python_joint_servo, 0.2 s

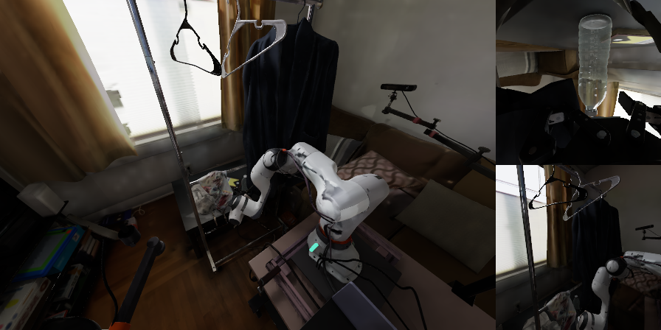R joints -9 89 29 -90 -145 82 155, 653 -1 136, 72 -69 -12, 69 72 0, 84. Camera -107 489 1069, 65 -44 -62, -56 -83 0
arm.servo_j([-0.158, 1.546, 0.502, -1.563, -2.537, 1.431, 2.714])
arm.gripper.move(0.084)

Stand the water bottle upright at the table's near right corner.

arm.servo_j([-0.150, 1.559, 0.501, -1.541, -2.534, 1.427, 2.714])
